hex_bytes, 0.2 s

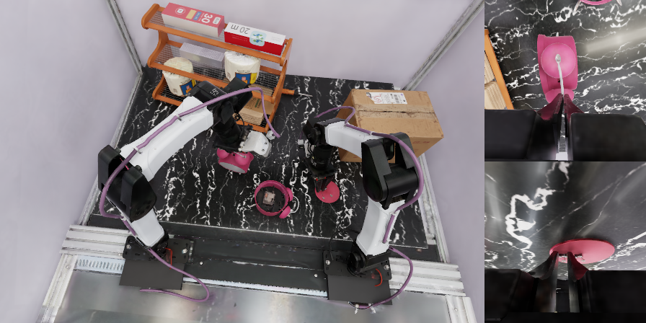R 283 868 344, 7 98 -20, 96 -1 29, 10. L -22 690 390, 33 94 -4, -38 9 -92, 3. Camera 882, 1 89 45, 100 -1 0

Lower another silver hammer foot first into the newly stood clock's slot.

800800800800800800FA081079F80B822807634FFF
